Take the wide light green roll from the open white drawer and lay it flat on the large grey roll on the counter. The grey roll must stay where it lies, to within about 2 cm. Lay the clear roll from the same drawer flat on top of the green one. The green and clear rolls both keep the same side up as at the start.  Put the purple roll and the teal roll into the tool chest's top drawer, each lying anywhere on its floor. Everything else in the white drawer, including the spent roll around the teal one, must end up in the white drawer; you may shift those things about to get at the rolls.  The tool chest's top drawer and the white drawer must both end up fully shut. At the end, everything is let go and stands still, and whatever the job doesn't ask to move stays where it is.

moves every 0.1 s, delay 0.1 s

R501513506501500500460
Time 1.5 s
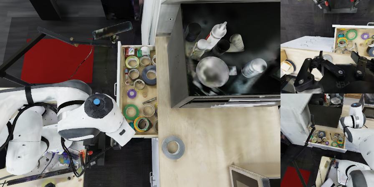C577 R478688245505598479498521598084e359598241

R501526512501500500460
R502535516502500500462
R503533516502500500470
R503531515502501500479
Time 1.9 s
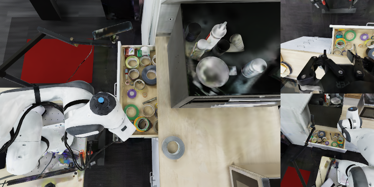C577 R478699250504598481497519598055e364597241

R502532516502501500488
R502533516
R502532515502500500500
R503532516
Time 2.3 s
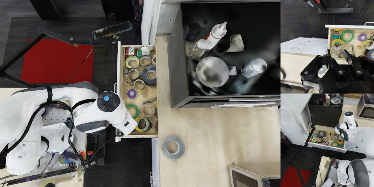C577 R479713256504599484498516599042e372595242

R503532515502500500500
R503532515502500500500
R502532515502501500500
R503532515502501500500
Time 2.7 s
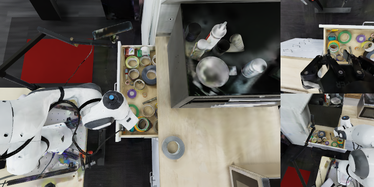C577 R479726262503599487498513599042e384595243

R503532515
R503533514502500500500
R503532515
R504532515502500500500
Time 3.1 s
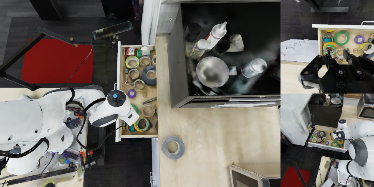C577 R479740269502599489498511599042e397597244

R504532515
R504532515502501500500
R504532515
R504532516502500500500
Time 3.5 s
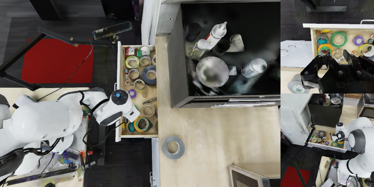C577 R480754275501600492499508600042e412602245

R503532515502500500500
R504532515
R504532515502500500500
R504532516
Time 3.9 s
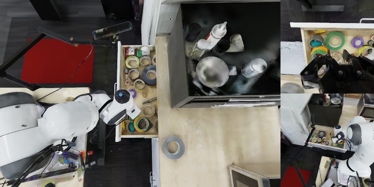C577 R481767281501600494499506600042e425610247

R504532514502501500500
R504532514
R503531515502500500500
R503519509
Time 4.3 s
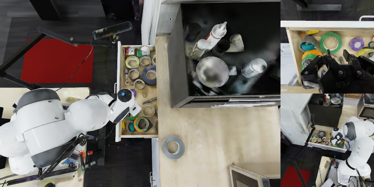C577 R481781287500600497499503600042e435618251

R504515507
R504514507
R502519510501500500500
R502516507
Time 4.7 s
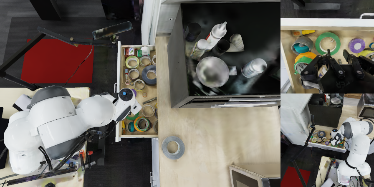C577 R481787290499600498499502600042e440624255

R503509503
R502507504
R501507505501500500500
R502508504
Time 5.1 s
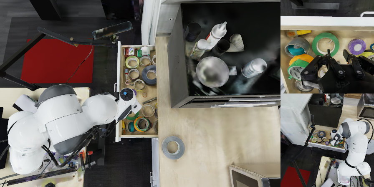C577 R482791292499600498499502600042e442628257

R502507503
R502507504
R502505503
R501503501
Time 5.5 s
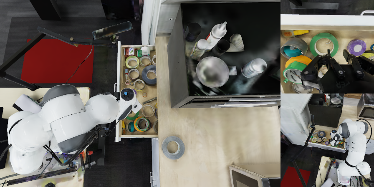C577 R482793293499600499499501600042e444630257

hold
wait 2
R502513502
R502523503
R503525504
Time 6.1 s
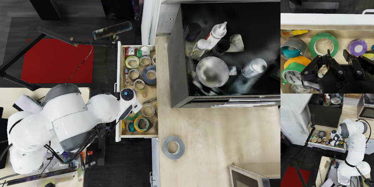C577 R482798293499600499499501600042e445633259

R503518502
R503511500
R501512500
R501512501
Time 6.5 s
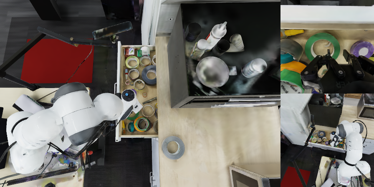C577 R482804293499600499499501600042e448639262

R501509501
R501507501
R501507500
R501505500
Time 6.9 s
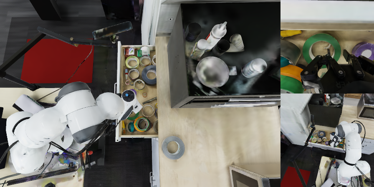C577 R482808294499600499499501600042e449642264

R501504500
R501504501
R501503501
R501502501
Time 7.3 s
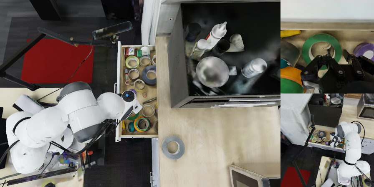C577 R482809294499600499499501600042e449644264

R501501500500501500460
R501501500500501500460
R501501500500500500462
R501500500500500500471
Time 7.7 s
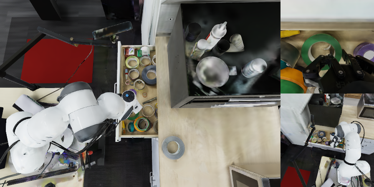C577 R483809294499600499500501600026e449644264

R500500500500500500474
R500500500500500500474
R500481502500500500474
R500462504
R499443503
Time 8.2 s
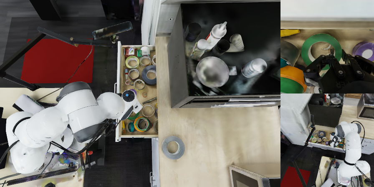C577 R484803295500600499500501600026e447638262

R498439501
R505443495
R511444489
R520453480
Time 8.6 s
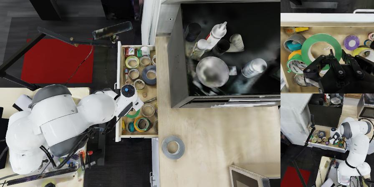C577 R487779294500600499500501600026e438622253

R523462475
R523474476
R522480479
R520482481
